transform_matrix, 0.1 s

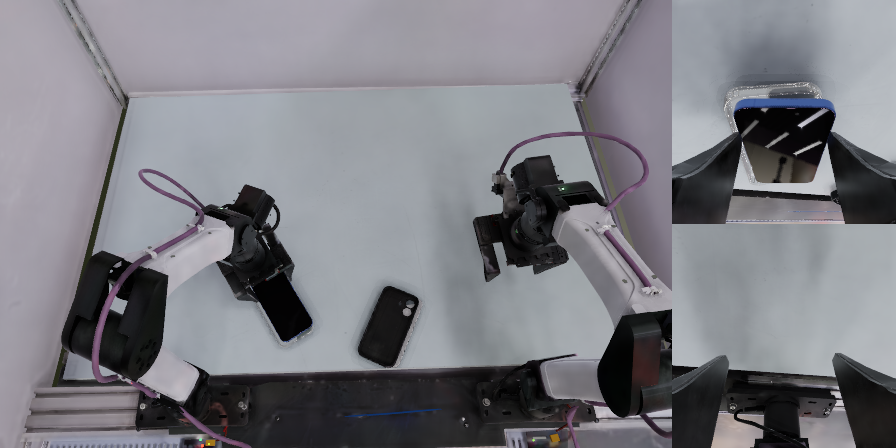R 218 -279 112, 18 3 -98, 15 -99 0, 88. L 226 178 36, 13 -8 -99, 50 -85 14, 71. Camera -158 31 972, 48 1 -87, -1 -100 -2
right matrix: 0.971 0.153 0.182 0.218 0.150 -0.988 0.029 -0.279 0.184 -0.001 -0.983 0.112; gripper: 0.088
left matrix: 0.855 0.500 0.134 0.226 0.513 -0.854 -0.085 0.178 0.072 0.141 -0.987 0.036; gripper: 0.071

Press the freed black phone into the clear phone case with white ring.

right matrix: 0.971 0.153 0.182 0.218 0.151 -0.988 0.029 -0.279 0.184 -0.001 -0.983 0.112
left matrix: 0.861 0.493 0.126 0.219 0.504 -0.860 -0.077 0.178 0.070 0.130 -0.989 0.035; gripper: 0.058
